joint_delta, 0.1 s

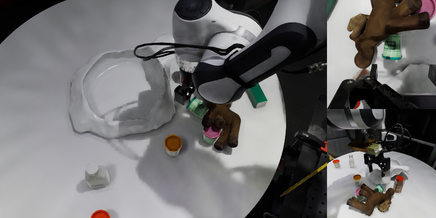R joints 8 19 -11 -130 -9 148 12, 526 -46 137, -4 -13 -99, 13 98 -14, 75. Camera 349 443 929, 25 -43 -87, -87 -49 0

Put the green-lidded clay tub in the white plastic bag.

R513546484523479525533499
